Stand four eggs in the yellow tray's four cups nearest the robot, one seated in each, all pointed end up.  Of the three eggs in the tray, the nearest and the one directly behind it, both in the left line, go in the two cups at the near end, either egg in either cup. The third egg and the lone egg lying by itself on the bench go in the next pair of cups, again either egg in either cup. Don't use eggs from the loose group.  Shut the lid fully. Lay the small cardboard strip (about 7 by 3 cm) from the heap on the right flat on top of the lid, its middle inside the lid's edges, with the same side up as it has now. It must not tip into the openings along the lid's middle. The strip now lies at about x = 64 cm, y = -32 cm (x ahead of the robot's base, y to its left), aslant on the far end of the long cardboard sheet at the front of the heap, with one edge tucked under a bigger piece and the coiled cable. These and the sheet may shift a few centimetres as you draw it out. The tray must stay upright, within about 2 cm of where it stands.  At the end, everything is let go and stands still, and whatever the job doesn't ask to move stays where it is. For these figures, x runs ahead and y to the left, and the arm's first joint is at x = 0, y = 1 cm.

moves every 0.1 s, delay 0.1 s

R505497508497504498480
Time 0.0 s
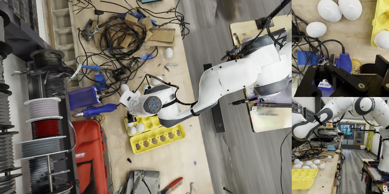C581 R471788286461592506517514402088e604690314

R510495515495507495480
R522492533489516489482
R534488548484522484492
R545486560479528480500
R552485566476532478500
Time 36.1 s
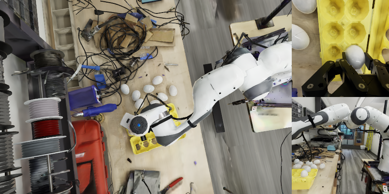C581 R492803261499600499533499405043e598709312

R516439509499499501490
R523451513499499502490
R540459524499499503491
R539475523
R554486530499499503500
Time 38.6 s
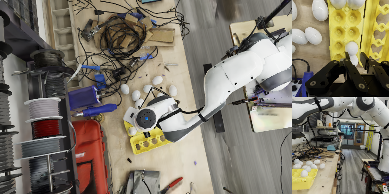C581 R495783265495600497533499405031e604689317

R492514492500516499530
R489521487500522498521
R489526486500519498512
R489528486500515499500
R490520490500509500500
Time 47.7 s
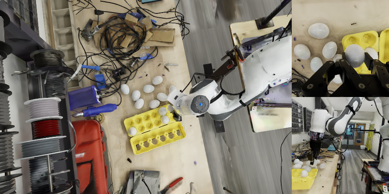C581 R533790287481598507512509401044e629657324

R501530501
R500525502
R500518502
R499509502
R498503502
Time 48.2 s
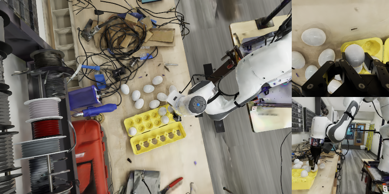C581 R534799287483598506512508401044e625661322

R498500502
R497499502
R496499501
R496499499
R495498498
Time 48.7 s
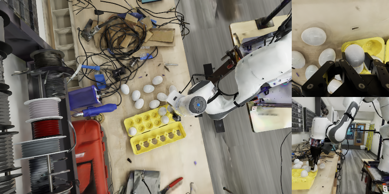C581 R533800287482598506512509401044e625661322

R494497498
R495497499
R495496499
R497497500
R499498500
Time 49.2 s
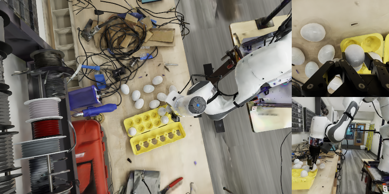C581 R531798286480598506512508401044e625661322

R503500502
R506502503
R506502503
R506502503
R506502503
R506501503
R506501503
R505500502
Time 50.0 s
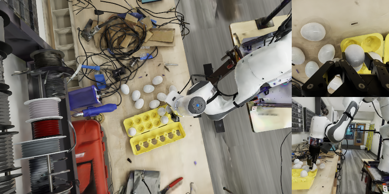C581 R531798286481598506512509401044e625661322

R504500501
R503499500
R502498500
R501498500
R501498500
R501498500
R501498500
R501498500
R501498500
R501498500
hold
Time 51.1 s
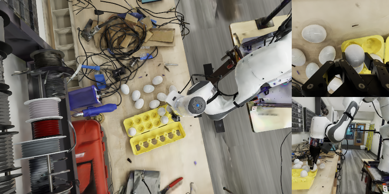C581 R532799287481598507512509401044e625661322

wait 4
R498506499
R496512498
R496516498
R495519498
R494519498
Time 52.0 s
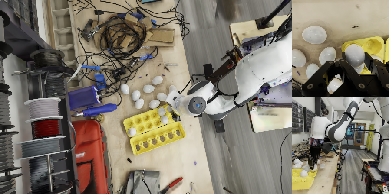C581 R533799287482598507512509401044e625661322

R493517497
R492513497
R492512497
R492511497500500502514
R492510497500500502511
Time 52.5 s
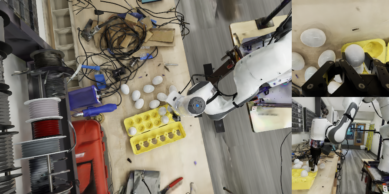C581 R533801287483598507512509401044e624662322

R492510498500500502511
R491509498
R491508499
R491505499
R493502499
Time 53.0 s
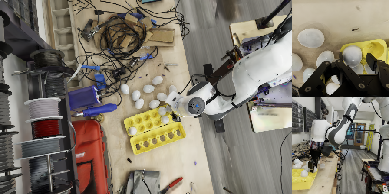C581 R533804287482598507512509401055e623663321

R496500499
R498499499
hold
hold
R501499501
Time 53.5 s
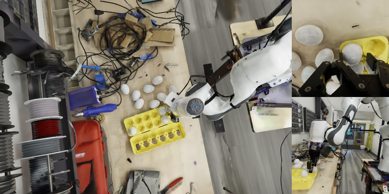C581 R531804286481598507512509401055e622664320

R501499501
R501499501
R502499501
R502499501
R502499501
R502499501
R502499501
R502499501
R502499501
R502499501
R502499501
R502499501
R502499501
R502499501
R502499501
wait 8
R500491500
R500481500
R495462496499503500500
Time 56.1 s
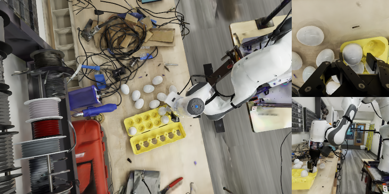C581 R531803287481598507512510401055e623663321

R490447492499505501500
R470454476497514503507
R451468461495522505507
R436487449494528507507
R426502443494531507500
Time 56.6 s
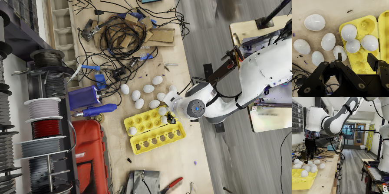C581 R524786283477597509497509400061e626661321

R419512441494532507500
R415516440495533507500
R416521442495529507500
R418525443496526507500
R431528452497519505500
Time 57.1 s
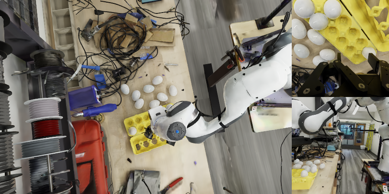C581 R500783266473595514459501409062e616676309

R443529459497513504500
R458522468497507503500
R473517477497504502500
R484513484498502501500
R490510487
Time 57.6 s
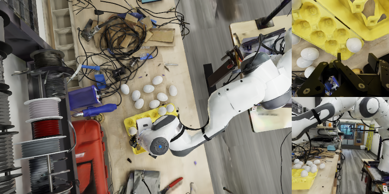C581 R486789257471594517446498416062e607697302

R494509489
R496510490
R496509491
R495505493
R496500495
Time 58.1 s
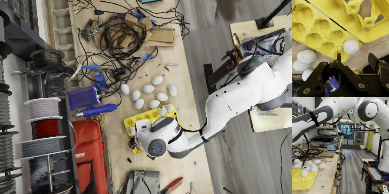C581 R484792255472595516445498417062e606702301

R497497498
R499496500
R500497501
R501498502
R502500502
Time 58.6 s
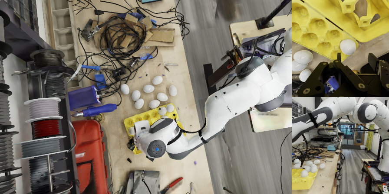C581 R483791254471594515445496417062e605704300

R502500501
R502500501
R502500501
R502500501
R502500501
R502500501
R502500501
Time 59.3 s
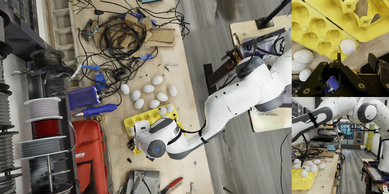C581 R483791254471594515446497416062e605704300

R502500501
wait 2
R501498501
R501498500
R500498500
hold
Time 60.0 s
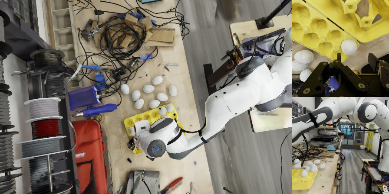C581 R484791254471594516445497416062e605704300

hold
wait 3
R497515502
R495529504499501500500
R493536504
R490538503
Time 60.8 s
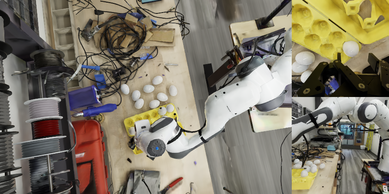C581 R484794255472595516445498416062e605704301

R490531501
R490523499
R490513497
R490507496499500503500
R490504495499500503500
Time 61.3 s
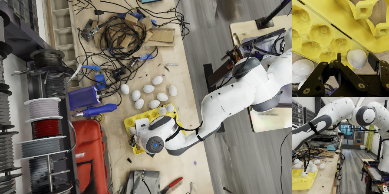C581 R485803257473595516445498416062e604708301

R490503496
R491504496
R491504497
R491503497
R492502497
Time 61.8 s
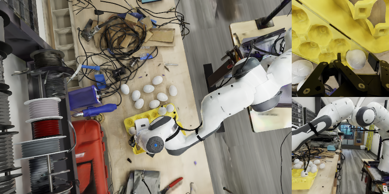C581 R484804257473595515445498416062e604709301

R493500498500501502468
R495498499500501501468
R498498500500501501470
R500498501501501500480
R502499501501501500487
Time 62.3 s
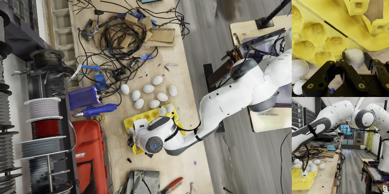C581 R482804256471594514446496416043e603712301

R502499501501501500487
R502499501501501500487
R502499501
R502499501
R502499501
